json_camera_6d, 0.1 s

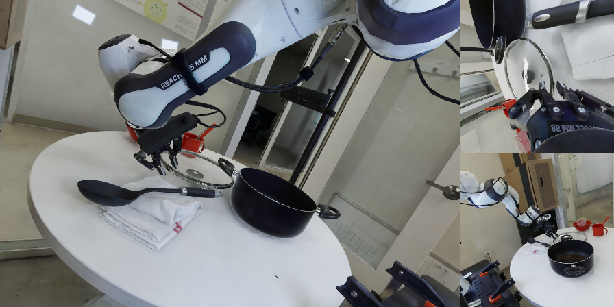R -173 40 692, 14 74 66, -74 52 -43, 35. Camera 315, 38 -89 -24
{"arm": {"position": [-0.173, 0.040, 0.692], "rotation": [0.662, 0.423, -0.619, -0.736, 0.521, -0.431], "gripper": 0.035}}

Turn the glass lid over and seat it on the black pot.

{"arm": {"position": [-0.177, 0.041, 0.696], "rotation": [0.667, 0.437, -0.603, -0.734, 0.521, -0.435], "gripper": 0.000}}
